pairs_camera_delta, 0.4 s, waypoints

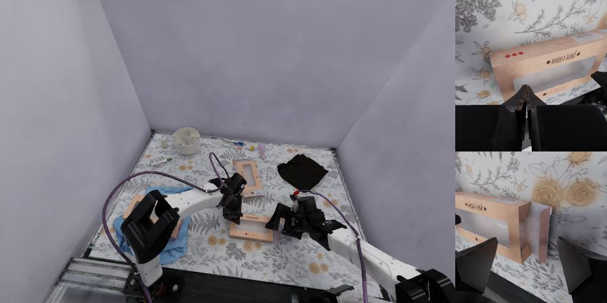R 201 317 750, -44 20 87, 84 43 33, 84. L 45 290 756, 35 58 74, 93 -13 -34, 0. Camera 805, 3 -66 -75

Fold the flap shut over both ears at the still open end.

R: position x=-3 y=+0 z=+2 rotation rx=-0.4 ry=-1.0 rz=+1.0 grip=+1 | L: position x=-13 y=+9 z=+7 rotation rx=-0.2 ry=-3.2 rz=+2.1
